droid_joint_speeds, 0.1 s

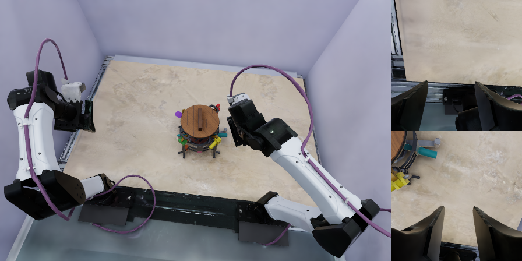R joints 41 66 67 -59 25 8, 233 -189 220, 63 0 -77, 33 -90 27, 40. L joints 26 68 73 -75 10 20, 197 388 208, 36 -1 -93, 9 -99 4, 67. Camera -118 -37 864, 47 3 -88, 10 -99 2

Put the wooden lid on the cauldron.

[-1.23, -0.03, -0.03, -0.19, -0.98, -0.84, 0.54, 0.00, 0.00, 0.00, 0.00, 0.00, 0.00, 0.24]
